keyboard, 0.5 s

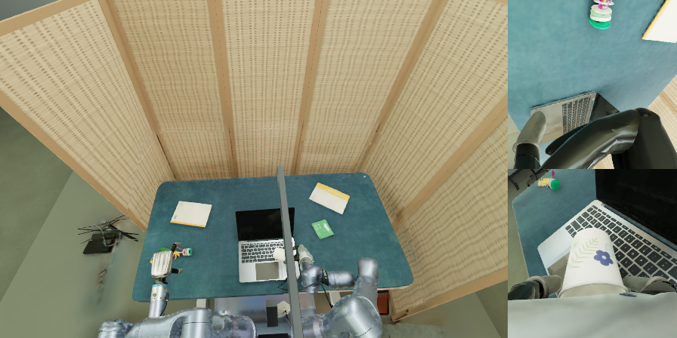R 140 1178 405, -80 58 16, 45 39 80, 63, tips -13 85 125, -29 140 145, -33 74 91, -46 78 77, -59 77 63. L -359 1077 369, 52 73 44, -20 -40 90, 96, tips 8 79 128, 13 166 132, 34 86 85, 42 90 62, 55 91 47. Camera 1272, -2 78 63, 100 2 0

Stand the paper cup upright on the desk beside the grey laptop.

R> d4 r1 w1 k1 l2 x4
